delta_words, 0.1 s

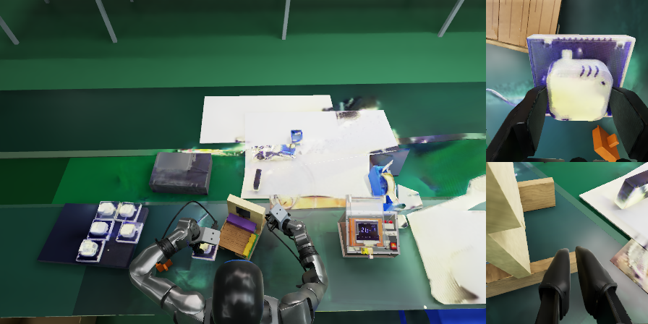R 90 1096 484, -67 51 55, 63 0 77, 7. L -154 1038 348, 24 97 -4, -19 0 -98, 51. Camera 1178, -1 82 57, 100 1 0

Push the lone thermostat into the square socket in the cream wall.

R right 0 tipaway 0 open 1 L right 41 up 8 near 12 tipnear 1 tipright 8 close 41
